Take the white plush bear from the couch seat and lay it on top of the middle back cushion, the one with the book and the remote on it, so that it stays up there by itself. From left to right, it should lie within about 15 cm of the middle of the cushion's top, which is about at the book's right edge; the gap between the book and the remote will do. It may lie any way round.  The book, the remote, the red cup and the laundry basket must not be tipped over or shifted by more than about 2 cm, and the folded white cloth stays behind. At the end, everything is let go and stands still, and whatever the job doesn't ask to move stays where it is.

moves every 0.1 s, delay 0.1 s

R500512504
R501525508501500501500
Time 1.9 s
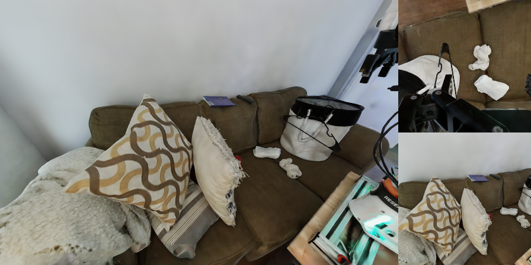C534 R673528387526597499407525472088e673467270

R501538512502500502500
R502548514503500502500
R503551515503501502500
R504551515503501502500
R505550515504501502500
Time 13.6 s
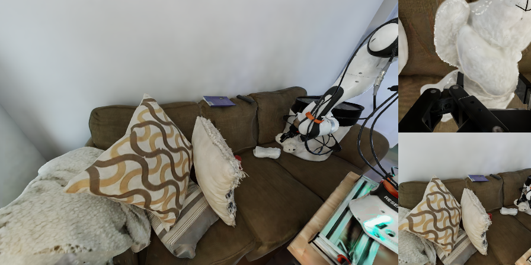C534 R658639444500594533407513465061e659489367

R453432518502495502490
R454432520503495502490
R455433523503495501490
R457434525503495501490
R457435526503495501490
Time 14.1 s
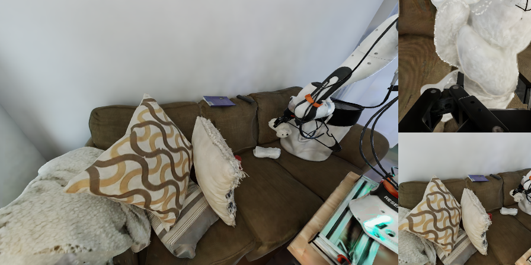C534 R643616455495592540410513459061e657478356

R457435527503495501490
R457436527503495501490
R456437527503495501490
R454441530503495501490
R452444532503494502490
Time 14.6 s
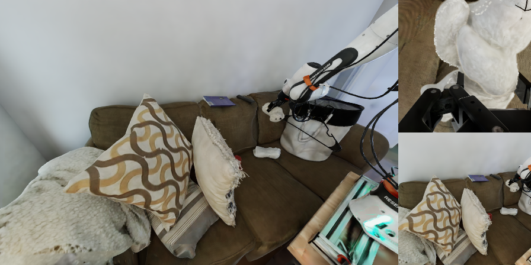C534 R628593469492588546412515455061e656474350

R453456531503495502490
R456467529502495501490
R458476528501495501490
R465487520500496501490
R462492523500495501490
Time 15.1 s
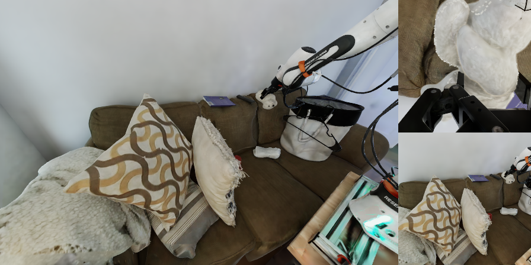C534 R617578481488585551414516452061e654474351

R459495525500495501490
R455494530501495500490
R459496524500495500490
R458497526500495500490
R460498526501495500490
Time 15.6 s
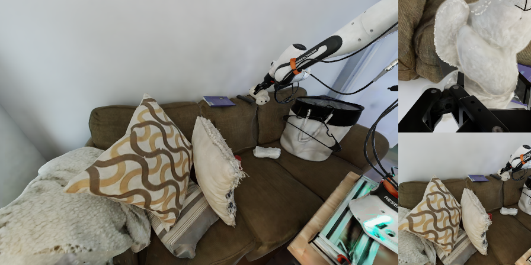C534 R607576491485584552415516450061e652480357

R461497527501495500490
R462498524501496499490
R468500517500496499490
R471500514500496499490
R474500511500497499490
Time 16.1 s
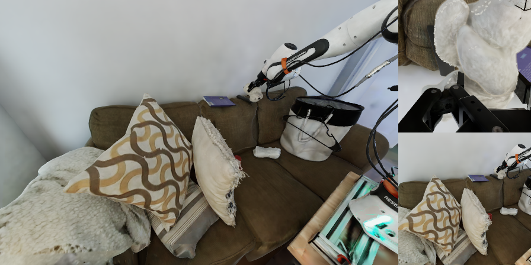C534 R599574500483582554416516448060e649486363

R475499509500497498490
R476499507499497498490
R477499505499497498490
R478499504499497498490
R478500504500497498490
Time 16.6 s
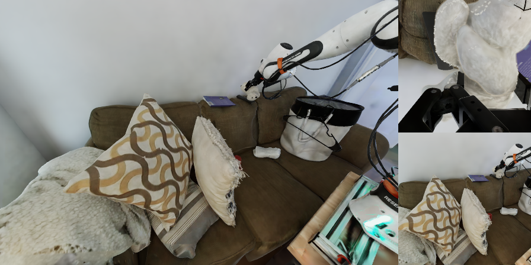C534 R596574505482582555417517448060e647489366

R478500503500497498490
R480501501499497498490
R482501499499497498490
R484501497499497498490
R485500496499497498490
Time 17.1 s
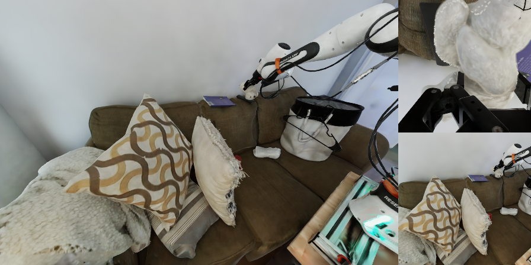C534 R594574507482581555417517447060e646491367

R485501494499497498490
R485501494499497498490
R486500494
R491500496
R497500499
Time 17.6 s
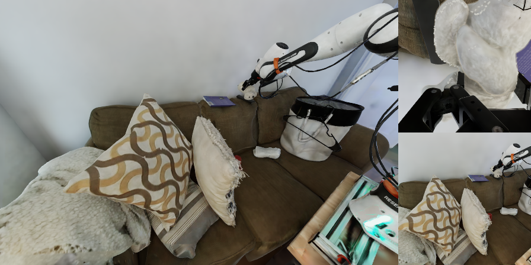C534 R590574505481582554419518445060e645491367

hold
R504500501
R503500500
R500500500
hold
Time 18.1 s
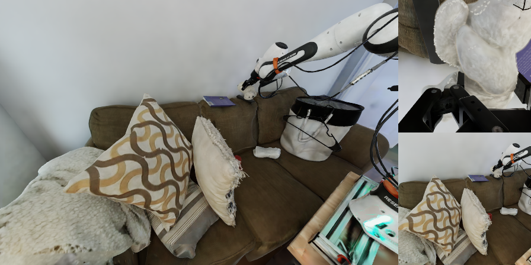C534 R591574506482582554419519445060e645492367

hold
R493505509
R487510519
R480516530499501501490
R475521538
R477519535
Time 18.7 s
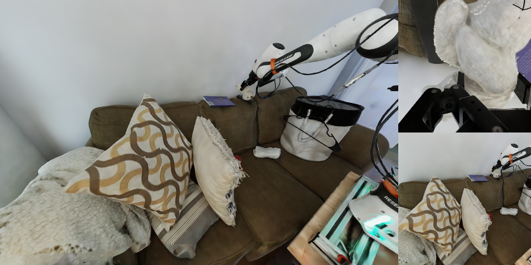C534 R587577510482583553419518445060e643498371

R479520535
R481520533
R487514526
R490515522
R492516517
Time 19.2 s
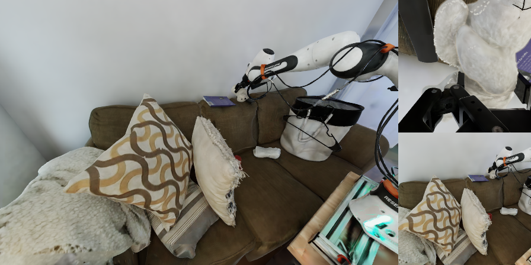C534 R581584519482583553418517445060e638513377

R495512513
R496513510
R497512508
R497512506
R498510505
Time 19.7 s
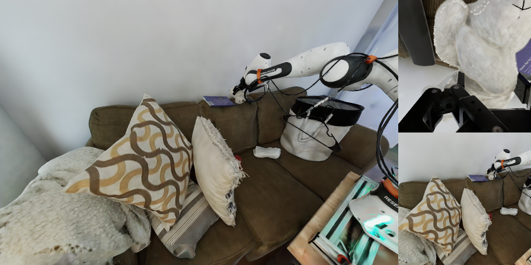C534 R580589522482583553418517445060e637521379

R498509504
R498508504
R499508504
R499509504
R499507503
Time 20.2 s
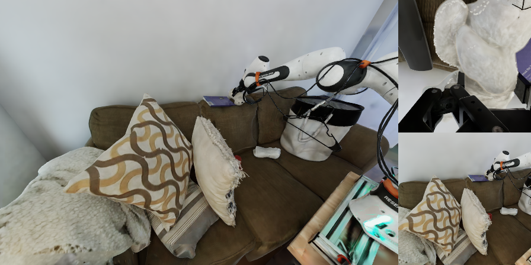C534 R580593522482583553418517445060e636525380

R499504503
R499501502
hold
hold
hold
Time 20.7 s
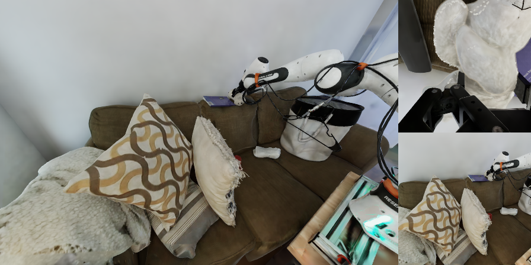C534 R580593523482582554418518445059e636527380

R500501501500500501529
R500501501500500501529
R500501500500500501529
R500500500500500500521
R500500500500500500511
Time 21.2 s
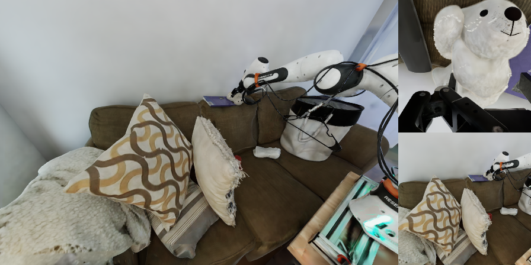C534 R580594523482582554418517445086e636527380

hold
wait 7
R503489493
R505479487
R508462476
R513448466
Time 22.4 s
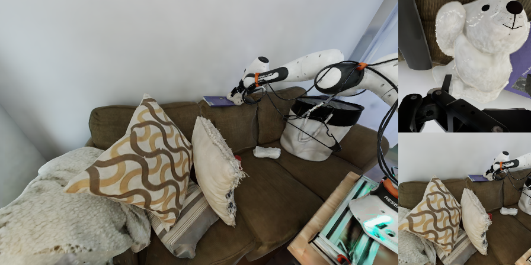C534 R579590523481582555418518445088e636522379

R517440456
R522437449497501500500
R522444446497502500500
R520452446497502500500
R515471455497502501500
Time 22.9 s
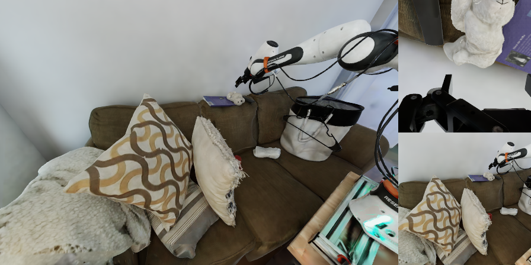C534 R583568515482581555419519445088e640502372

R510487464497501501500
R507499473497501501500
R504504480
R502503484
R501501486
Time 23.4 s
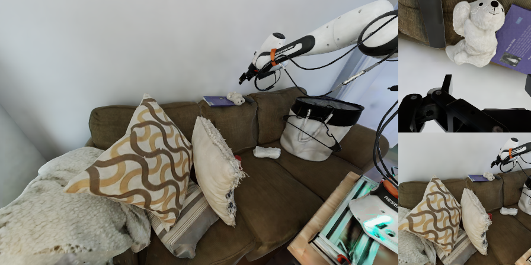C534 R585564509482582554419519445088e642492367

R501501487
R501504488
R501508490
R501509494
R501508498
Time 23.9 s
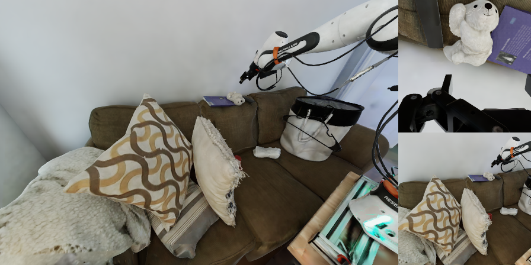C534 R585563505481583553418517445088e643490365

R501504501
R501501503
R500499504
R499499504
R499499503
